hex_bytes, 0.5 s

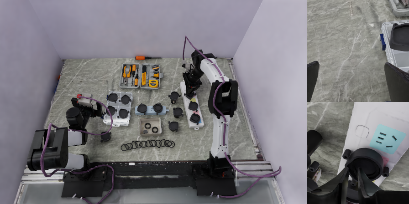R 213 886 616, -26 96 7, 91 22 35, 13. L -312 863 523, 12 18 98, 99 7 -14, 88. Camera 953, 1 85 52, 100 -1 0

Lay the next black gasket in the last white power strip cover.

75767149C73987A998DBE800800800800800800000
